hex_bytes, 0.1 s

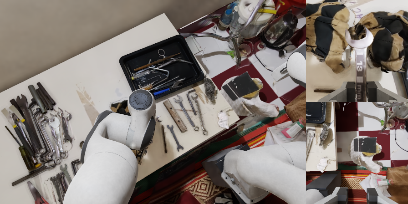R 487 717 339, 0 100 -1, 89 0 45, 23. L -33 892 197, 1 100 -1, -16 1 99, 13. Camera 1015, 0 95 30, 100 0 0

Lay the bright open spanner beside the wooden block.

800800800800800800B4E7B47E78A280D8027E4FFF
